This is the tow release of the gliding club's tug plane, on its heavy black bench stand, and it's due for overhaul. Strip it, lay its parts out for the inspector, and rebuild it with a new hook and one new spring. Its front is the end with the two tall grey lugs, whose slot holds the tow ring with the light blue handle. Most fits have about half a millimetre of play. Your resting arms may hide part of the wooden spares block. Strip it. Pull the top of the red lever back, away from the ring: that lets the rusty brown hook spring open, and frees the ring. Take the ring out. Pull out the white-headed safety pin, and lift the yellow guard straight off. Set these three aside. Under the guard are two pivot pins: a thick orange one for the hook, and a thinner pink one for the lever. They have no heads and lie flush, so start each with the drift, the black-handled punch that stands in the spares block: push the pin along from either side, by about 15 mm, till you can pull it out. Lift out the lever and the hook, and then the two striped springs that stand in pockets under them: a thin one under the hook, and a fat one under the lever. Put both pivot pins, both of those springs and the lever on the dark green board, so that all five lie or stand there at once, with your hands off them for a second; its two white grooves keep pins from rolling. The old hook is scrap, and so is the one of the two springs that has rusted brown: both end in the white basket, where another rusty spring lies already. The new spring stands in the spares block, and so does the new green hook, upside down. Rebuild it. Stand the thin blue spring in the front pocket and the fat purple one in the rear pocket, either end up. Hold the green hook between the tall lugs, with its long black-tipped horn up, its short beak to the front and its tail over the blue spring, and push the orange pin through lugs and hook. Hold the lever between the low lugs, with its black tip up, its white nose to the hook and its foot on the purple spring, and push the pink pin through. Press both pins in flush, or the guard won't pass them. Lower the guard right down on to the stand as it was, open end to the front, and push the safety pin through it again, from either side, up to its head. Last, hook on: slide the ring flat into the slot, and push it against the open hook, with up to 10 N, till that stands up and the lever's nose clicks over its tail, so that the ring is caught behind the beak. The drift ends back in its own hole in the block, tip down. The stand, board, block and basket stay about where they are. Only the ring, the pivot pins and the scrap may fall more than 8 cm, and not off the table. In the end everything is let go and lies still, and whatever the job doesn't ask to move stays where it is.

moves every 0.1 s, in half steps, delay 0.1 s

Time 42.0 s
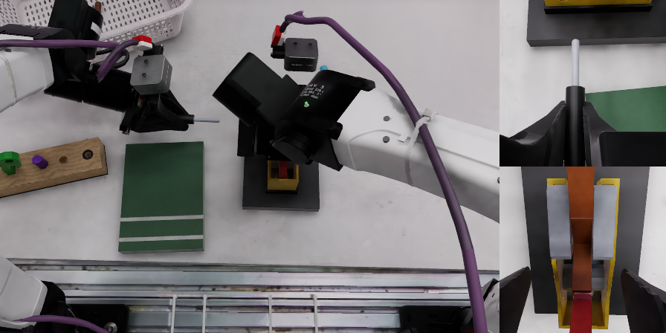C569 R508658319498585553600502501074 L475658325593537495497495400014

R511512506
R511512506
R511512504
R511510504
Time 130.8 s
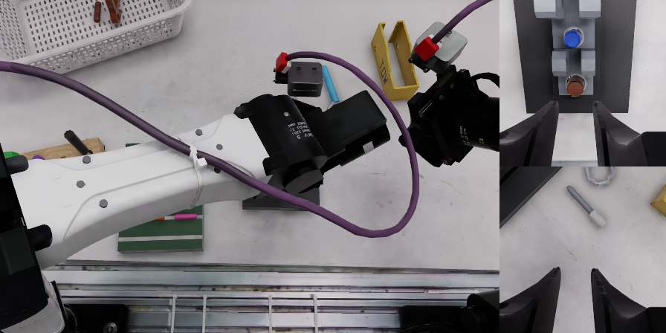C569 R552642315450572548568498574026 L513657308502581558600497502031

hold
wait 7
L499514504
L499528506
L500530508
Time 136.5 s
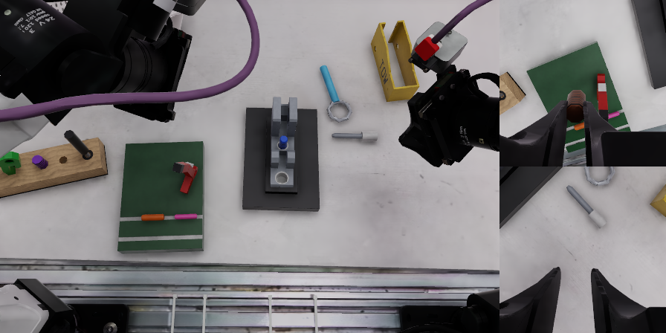C569 R552642315450572548568498574026 L471632319517582554595501469015

L488552508506528491500
L501550515511524488500
L509554516513522486500
L515532519513518486500
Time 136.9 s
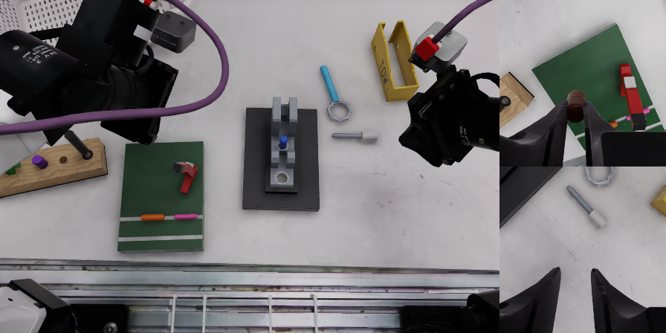C569 R552642315450572548568498574026 L464646318519585548592502460015

L516528522513516484500
L520522524515514485500
L516530520513512486500
L515526515511512488500
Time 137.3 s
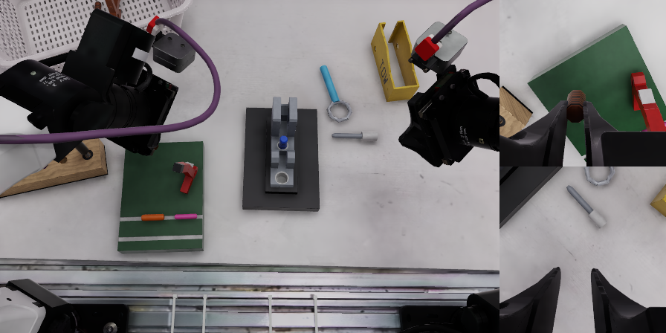C569 R552642315450572548568498574026 L463656318522585548590502457015

L519506518511510486500
L521502518511508486500
L521502516509508487500
L520508512508508489500
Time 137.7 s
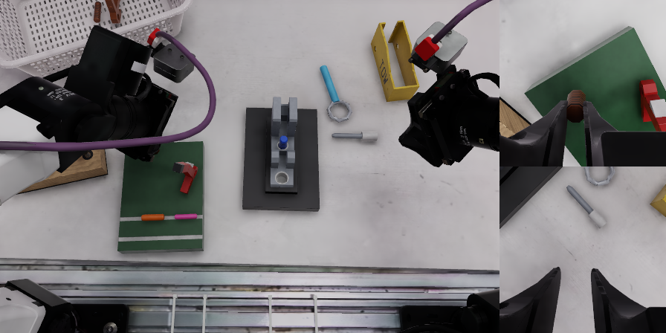C569 R552642315450572548568498574026 L462661319524584549589501455015

L518508510506508491500
L518508510506506491500
L518506510504506491500
L518508510504506491500
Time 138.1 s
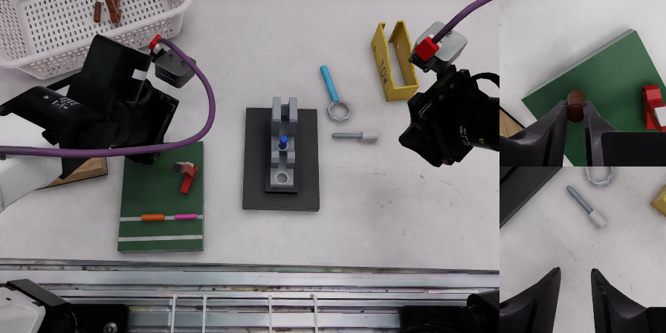C569 R552642315450572548568498574026 L462663319524583551589501455015

L516508509502506490500
L517504507502506490500
L517498507502506492500
L519494506504506493500
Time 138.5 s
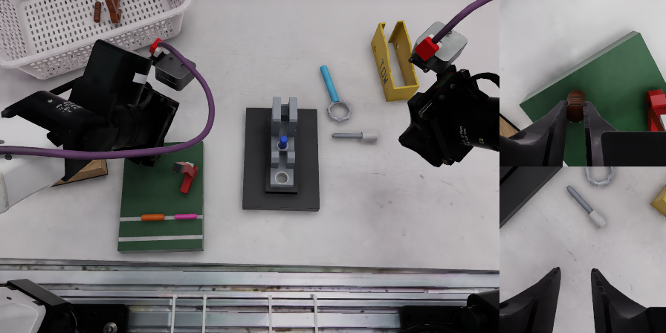C569 R552642315450572548568498574026 L462665320525583551589501455015

L519494506504506493500
L519494506502506492500
L517494505502506492500
L516494503502506492500
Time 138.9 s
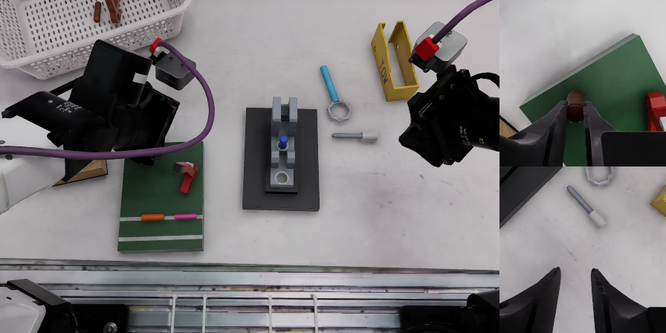C569 R552642315450572548568498574026 L462665320526582551589501454015

L514492503501506494500
L510494502
L505494503
L504494503
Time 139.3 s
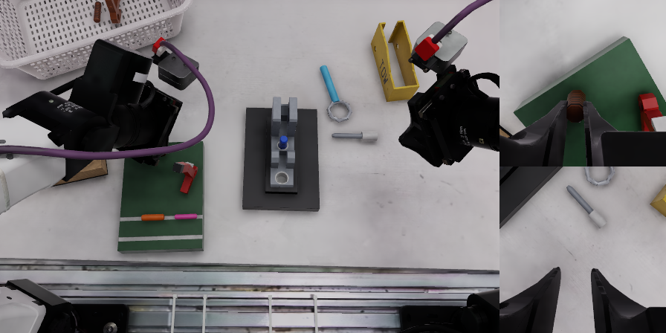C569 R552642315450572548568498574026 L464665320529581550588498452015

L501494504
L501496504
L499496504
L501496504
L501496504
L501496504
L501496504
L500496502
hold
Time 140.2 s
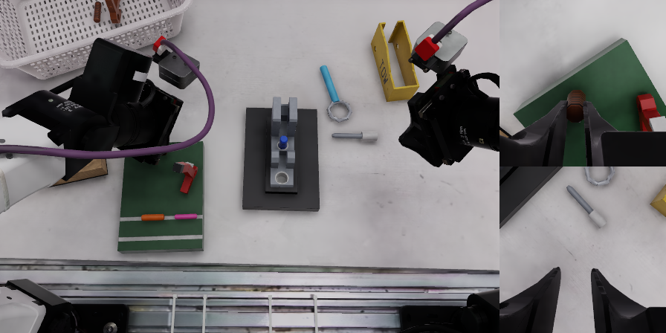C569 R552642315450572548568498574026 L464665320530581551588498452015

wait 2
L500506500502498498500
L500512500503498495500
L500512500503500495500
L497514495
L494514489
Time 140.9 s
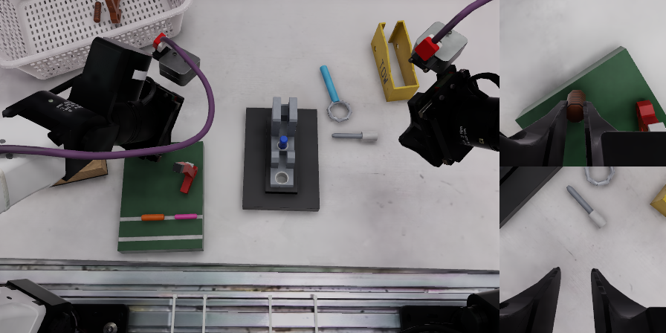C569 R552642315450572548568498574026 L465664322531579553588498452015

L494514489
L493516486498498500522
L493516486498498500522
L494512489498498500518
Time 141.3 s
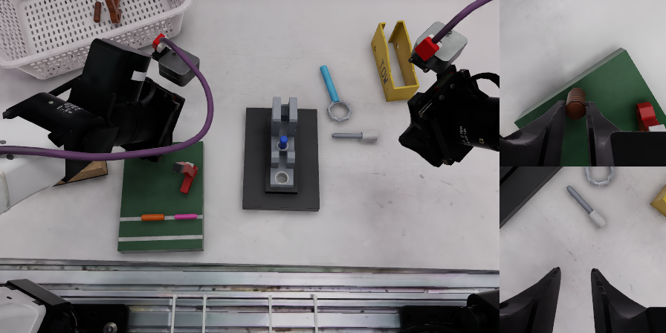C569 R552642315450572548568498574026 L465665322531579552588497452027

L497500495
L500494502
L500494500
hold
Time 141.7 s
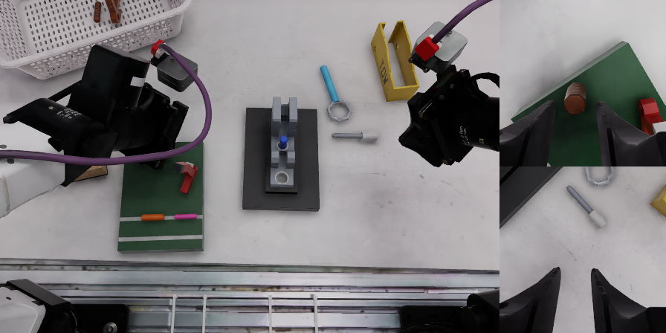C569 R552642315450572548568498574026 L464666321531579552588497452037

L500478492498502500500
L498456487498504500500
L511436496503512496482
L524420511506520491482
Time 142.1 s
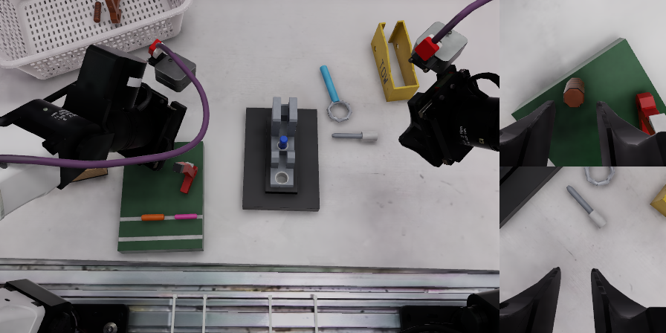C569 R552642315450572548568498574026 L464664320532579552587497451034

L547420528509532487487
L563430533509540485500
L573446531511546486500
L580462528509550485500
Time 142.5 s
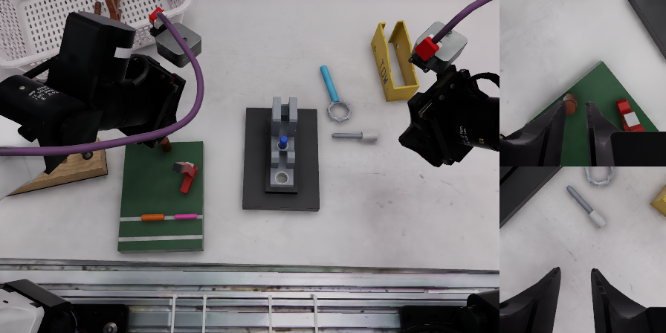C569 R552642315450572548568498574026 L471651324545572553581494441019

L584474517511550484500
L589474514514552480500
L596480501519554477500
L597486493521554476500
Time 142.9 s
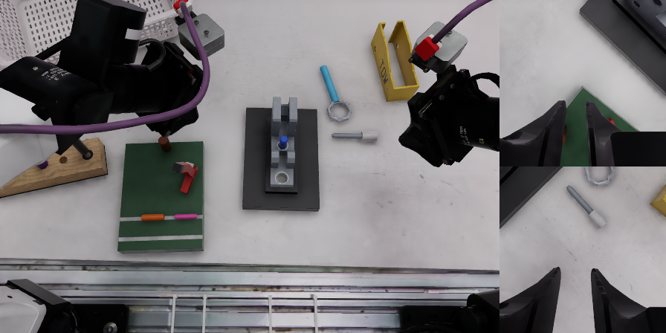C569 R552642315450572548568498574026 L480649326560566545566491426019

L600498479521554476500
L595518464519554477500
L570524467511540484500
L563528472511534486500
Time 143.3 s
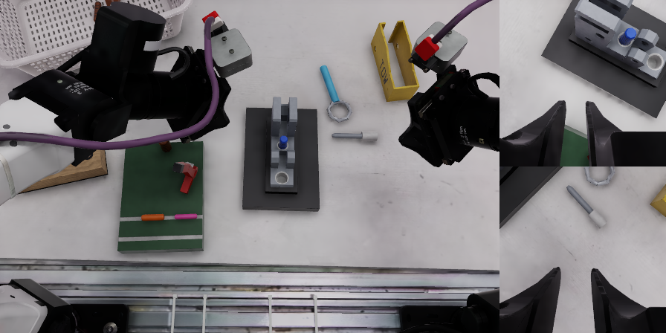C569 R552642315450572548568498574026 L492648323576555535546492412019

L559524479511528486500
L560528477511528488500
L549526481506522491500
L541522490505516493500
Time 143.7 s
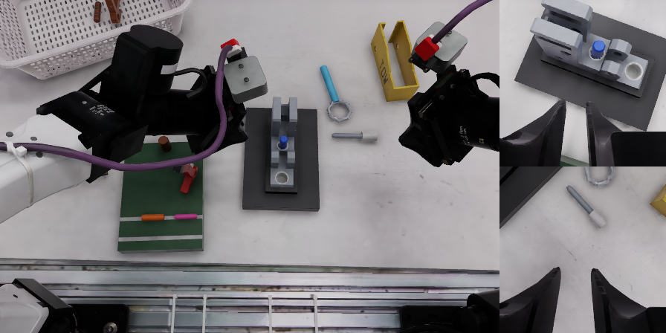C569 R552642315450572548568498574026 L498652319583549528535493407019

L536520495505512495500
L534524493503512496500
L530526492500510498500
L528526491500510498500
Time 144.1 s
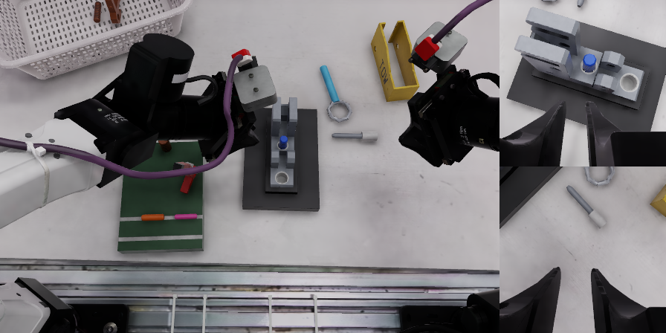C569 R552642315450572548568498574026 L502654318585546526531495405019

L526524491500508498500
L526524491500508500500
L524524491498508500500
L520522492498506500500
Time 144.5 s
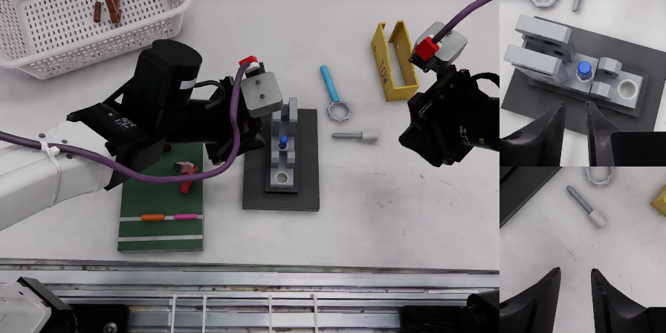C569 R552642315450572548568498574026 L505655318586545524529496404019

L516520493498506502500
L512516492498506502500
L512516492496504501500
L510516492496504501500
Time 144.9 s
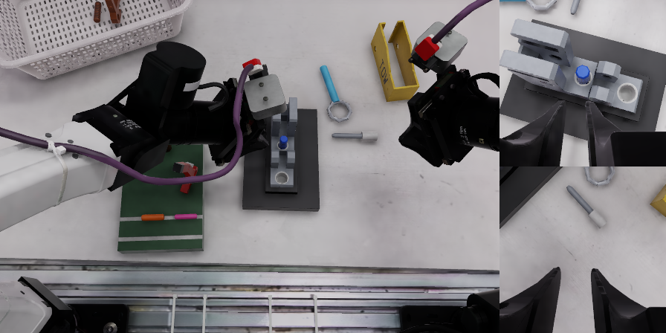C569 R552642315450572548568498574026 L505656318586544524528497404019

L510516492496504501500
L507514493
L505508495
L504500499
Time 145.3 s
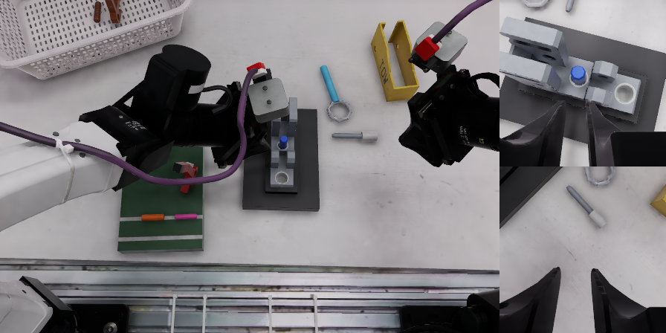C569 R552642315450572548568498574026 L506658317586546522527495404019

L502496498
L502496500
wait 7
L511498504
L520500504
L523500507
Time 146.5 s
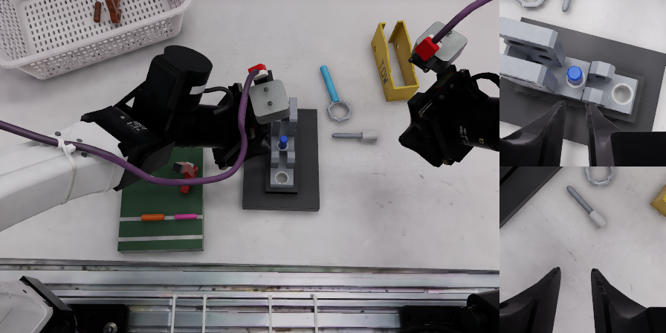C569 R552642315450572548568498574026 L507658317586546521526495404019

L522498511
L522498513
L518500512
L518500514
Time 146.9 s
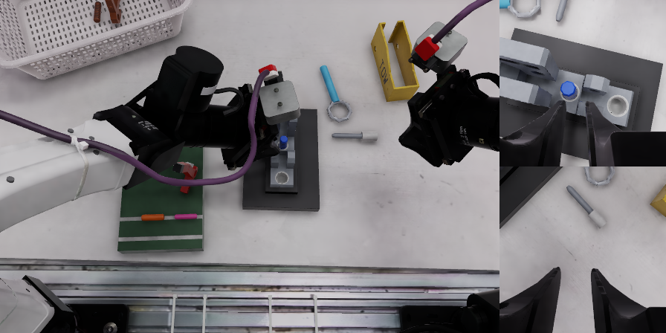C569 R552642315450572548568498574026 L510659316587545519525494403019

L517502516504496503500
L515502517503496505500
L513502515504496503500
L513502515505496503500
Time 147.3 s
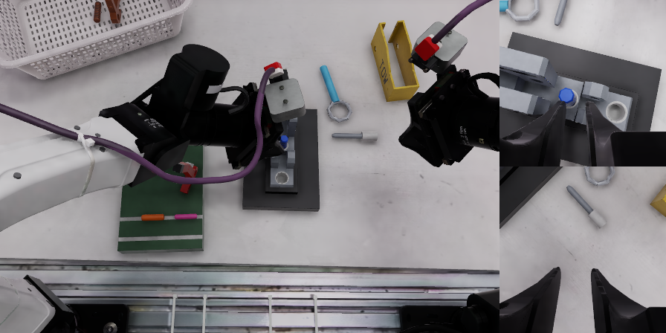C569 R552642315450572548568498574026 L512659317587545519525492404019

L513502515508498502500
L513502515508498502500
L513502515508498502500
L513502515508498502500
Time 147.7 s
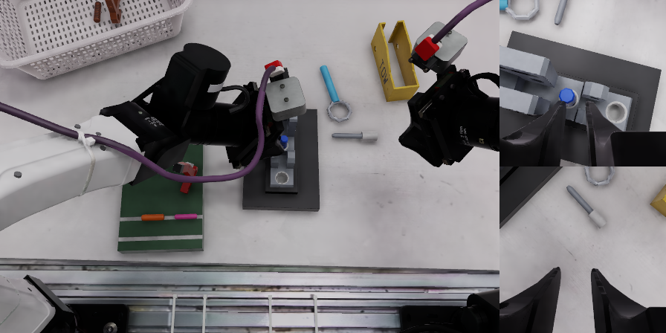C569 R552642315450572548568498574026 L512659317587546519526491404019

L513502515508498502500
L513502515508498502500
L513502515510498502500
L514502513510498502500
L511502515510500502500
L513502515510500502500
L513502515510500502500
L503498515510498502500
L493496513510498502500
L489492512510498502500
L485488511510498502500
L490484510510500502500
L495480507510500502500
L501482506510500502500
L505482507508500502500
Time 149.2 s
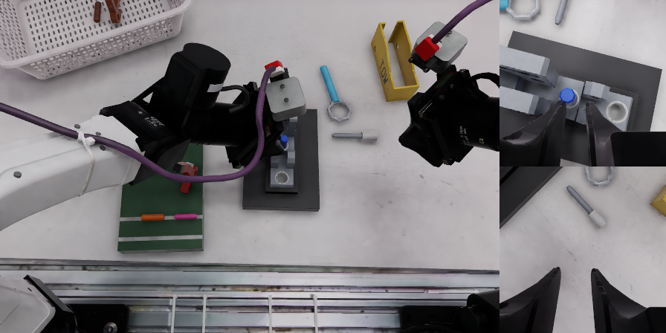C569 R552642315450572548568498574026 L512659317587546519526492404019

L506484511508498502500
L510486512508498502500
L512490513510498502500
L512494513508498500500
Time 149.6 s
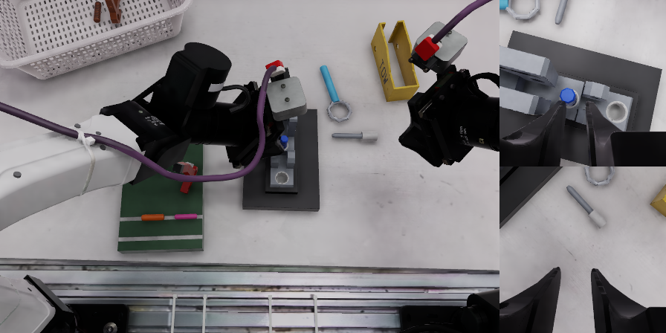C569 R552642315450572548568498574026 L512659317586546519526492404019

L511498515508500500500
L514500513508500500500
L514500513508500500500
L514500513508500500500
L514500513508500500500
L514500513508500500500
L514500513508500500500
L514500513508500500500
L514500513508500500500
L514500513508500500500
L514500513508500500500
L514500513508500500500
L514500513508500500500
L514500513508500500500
L514500513508500500500
L502494513508498500500
L489486512508498500500
L489476512508498500500
L490466510508498500500
L498462508508500500500
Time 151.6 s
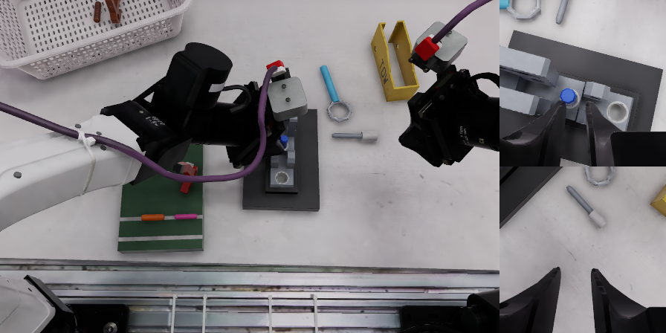C569 R552642315450572548568498574026 L512659317586547520526492404019

L505460507508500500500
L511464508508500500500
L511476508506500499500
L507482505
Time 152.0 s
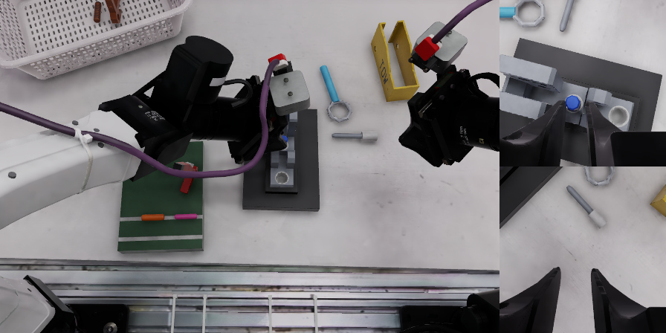C569 R552642315450572548568498574026 L513656318587546520526493404019

L503494505
L501500506
L501502506
L501502506
L501502506
L501502506
L499502506
L499502506
L498500508
L499500506
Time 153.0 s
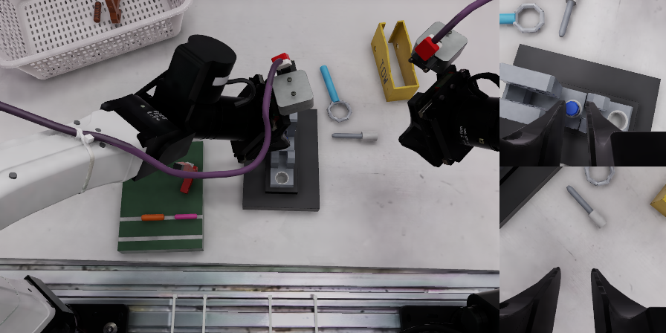C569 R552642315450572548568498574026 L514655318587545520525494403019

L499500504
hold
hold
hold
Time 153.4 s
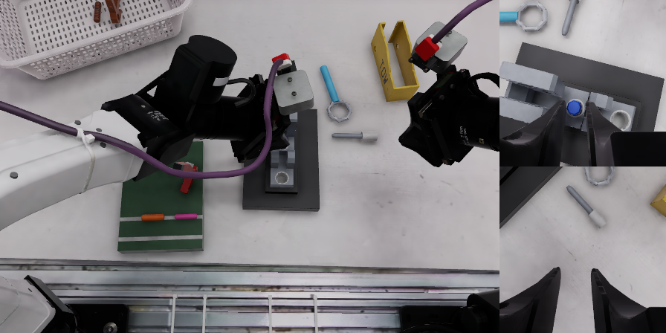C569 R552642315450572548568498574026 L513655318586546521526495404019

L500500502
L500504502
L500508502
L500512500
L498516500
L498518498
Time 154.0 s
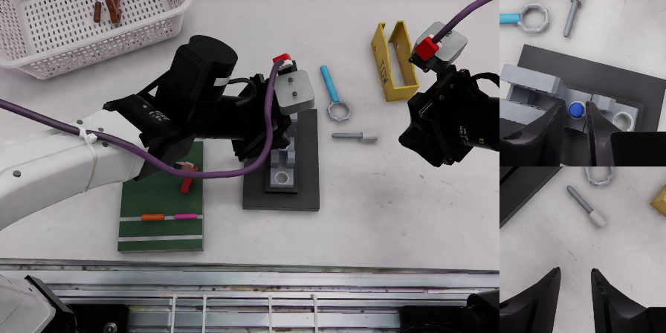C569 R552642315450572548568498574026 L514656319587545521526496404019

L494520501
L491522502500498502500
L489522502
L490520500
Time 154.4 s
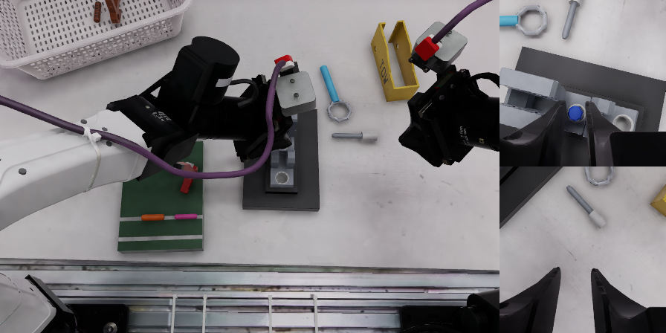C569 R552642315450572548568498574026 L514656319587545521525496403019

L490520500
L488520500
L487520502
L487520502
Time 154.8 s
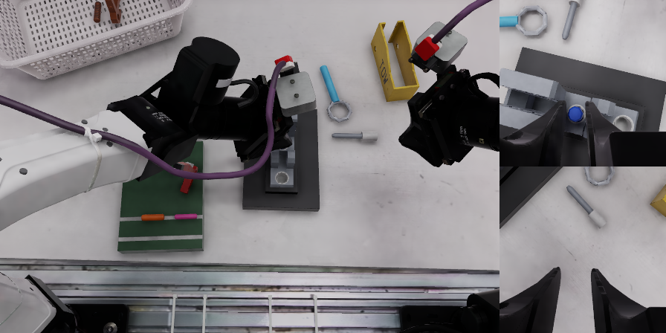C569 R552642315450572548568498574026 L515656319587544521525496403018

L490518500
L492512498
L494506499
hold
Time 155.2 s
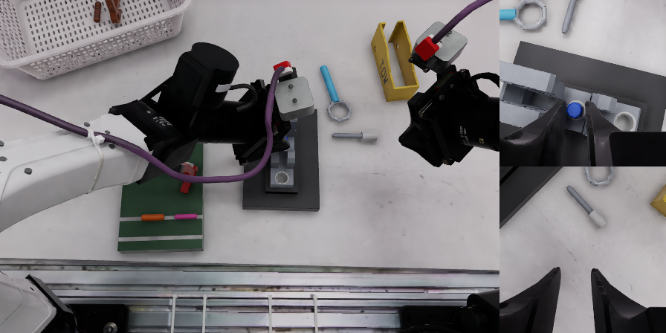C569 R552642315450572548568498574026 L514659319586545521526496403018

hold
hold
hold
L498498500498500500489
L498498500498500500489
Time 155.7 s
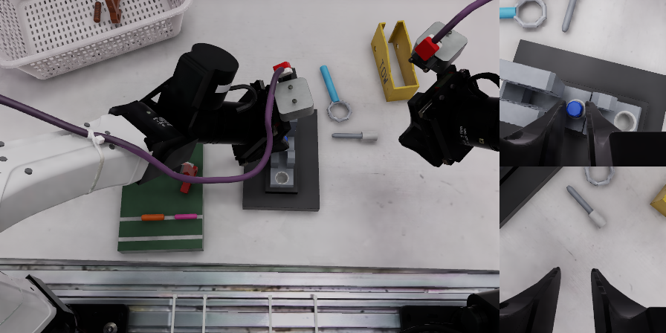C569 R552642315450572548568498574026 L514659319586546522526496404017

L500498498498500500493
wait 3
L500486498
L500472498
L500458498
L500444498
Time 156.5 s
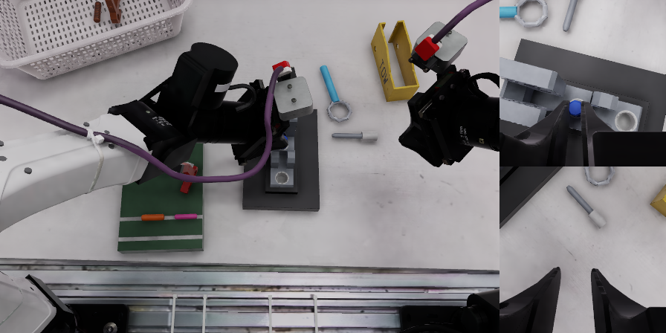C569 R552642315450572548568498574026 L513659319586546521526496404012

L498430498
L499418496
L485406495502496498490
L473398495502492498490
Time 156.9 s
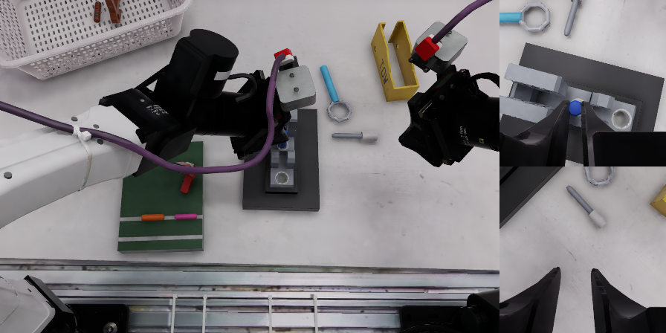C569 R552642315450572548568498574026 L513653319586547521526495404012

L446384495502482498504
L425376497502474498500
L407372498502466498500
L398374498500464498490
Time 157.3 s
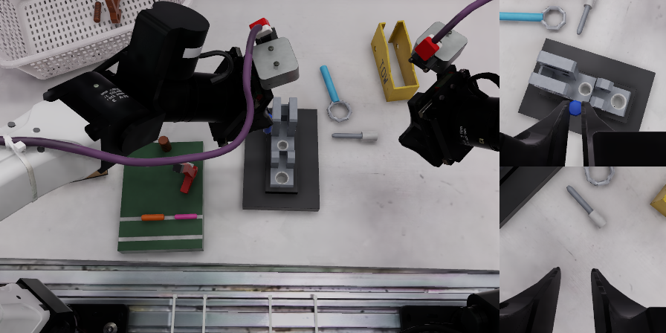C569 R552642315450572548568498574026 L505638319584546529534497406012

L393382495498462500490
L389390494496460501504
L396412489493462503500
L405430487493466503500
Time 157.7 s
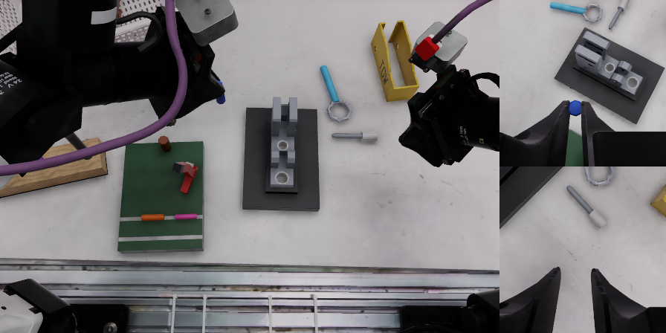C569 R552642315450572548568498574026 L489620321577544546552498415012

L411446486493468503490
L439466488496478501490
L437480489498478500504
L431490490500476500500
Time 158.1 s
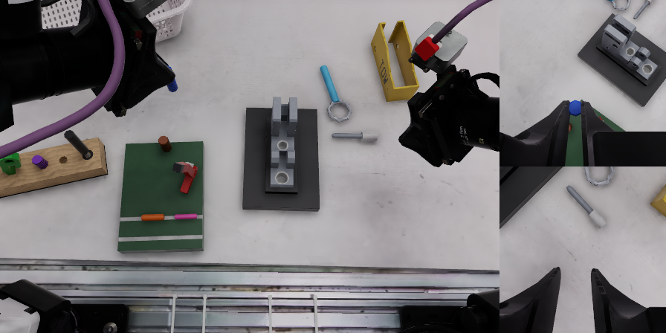C569 R552642315450572548568498574026 L476613320569546556564497424012

L426494493500474498500
L434526491500478500490
L447556491498482500490
L456570493498484500504
